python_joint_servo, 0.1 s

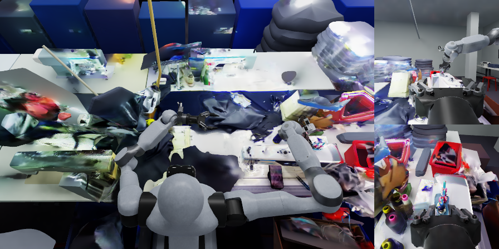R joints -73 -19 27 90 152 5 73, 382 -767 254, 3 -74 -67, -100 -9 4, 33. L joints 3 -70 25 -74 -58 10 55, 494 -205 337, -17 -98 7, -98 17 5, 90. Camera -144 -17 1298, 54 0 -84, -1 -100 0
right.servo_j([-1.268, -0.337, 0.473, 1.569, 2.652, 0.086, 1.278])
right.gripper.move(0.033)
left.servo_j([0.052, -1.228, 0.436, -1.292, -1.011, 0.180, 0.964])
left.gripper.move(0.090)

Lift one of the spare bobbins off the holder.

right.servo_j([-1.269, -0.341, 0.477, 1.572, 2.657, 0.092, 1.288])
right.gripper.move(0.026)
